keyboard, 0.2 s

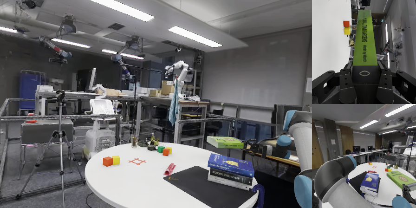R 718 364 1410, -90 -2 45, 2 -100 -1, 42. Camera 530, 0 6 100, 100 -7 0

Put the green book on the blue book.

> a20 r22 s39 e4 j1 x39
